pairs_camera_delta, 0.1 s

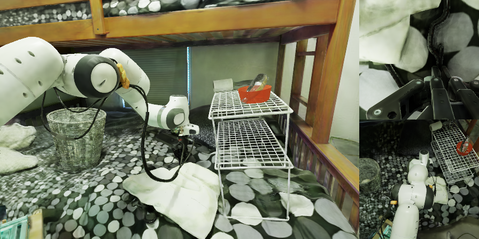R 12 223 995, 5 95 30, -63 -21 75, 7. Camera 544, -4 -95 -30

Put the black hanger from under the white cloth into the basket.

position x=-27 y=-39 z=-3 rotation rx=+2.3 ry=-1.5 rz=+5.4 grip=-7
